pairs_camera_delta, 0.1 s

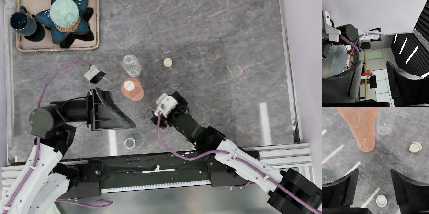R 2 -9 840, -66 -56 50, 65 -76 0, 74. L -82 38 584, 99 -5 -12, -12 -4 -99, 54. Camera 931, -1 -6 -100

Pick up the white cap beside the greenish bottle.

R: position x=+21 y=+18 z=-4 rotation rx=-8.9 ry=+9.1 rz=-7.4 grip=+1 | L: position x=+3 y=-4 z=-3 rotation rx=-2.4 ry=+2.6 rz=-1.7 grip=+1
